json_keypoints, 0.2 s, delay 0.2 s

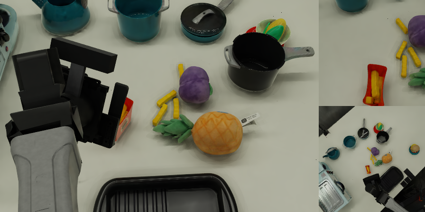R 524 191 144, 75 -10 -66, -17 -99 -4, 73. Camera 147 3 755, 57 11 -81, 18 -98 0
{"arm": {"points": [434.2, 203.1, 223.1, 531.5, 237.3, 146.1, 516.1, 145.2, 142.4]}}

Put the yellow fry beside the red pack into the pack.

{"arm": {"points": [412.2, 206.7, 233.1, 516.9, 237.8, 164.9, 501.4, 145.8, 163.0]}}
